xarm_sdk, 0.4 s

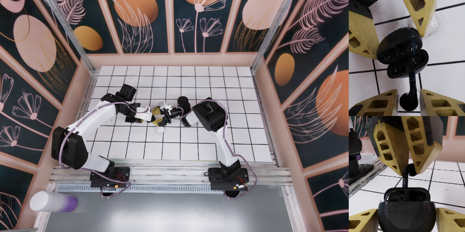R 282 87 102, -28 96 -1, 96 28 -3, 50. L 270 144 129, 18 -35 -92, -95 17 -25, 15. Camera -186 -53 947, 49 2 -87, 1 -100 -2
right.set_servo_cartesian([281.6, 86.6, 102.4, -105.8, -88.4, 31.8])
right.set_gripper_position(453)
left.set_servo_cartesian([270.3, 144.5, 129.4, -164.9, -18.0, -104.8])
left.set_gripper_position(137)

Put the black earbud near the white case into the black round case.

right.set_servo_cartesian([282.1, 86.6, 102.3, -106.0, -88.3, 31.9])
right.set_gripper_position(337)
left.set_servo_cartesian([284.9, 135.3, 141.2, -160.8, -19.3, -106.4])
left.set_gripper_position(106)
